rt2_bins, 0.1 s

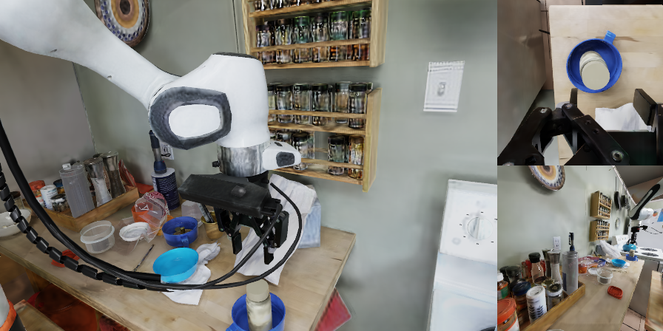R 334 -322 186, -1 0 -100, 0 100 0, 64. Camera -64 -601 547, 77 53 -36, 54 -84 -8

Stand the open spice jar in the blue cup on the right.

1 128 128 128 128 128 128 71
